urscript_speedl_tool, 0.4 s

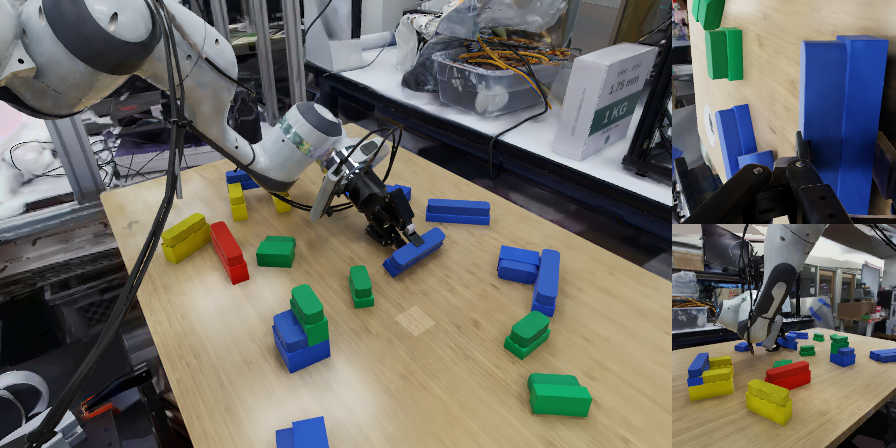R 114 483 638, 56 50 -66, -32 87 38, 36. Camera 512, -3 56 83, 100 5 0

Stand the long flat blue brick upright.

speedl(in_tool([0.001, 0.003, -0.007, 0.00, 0.00, 0.00]), a=5)
rq_move(105)
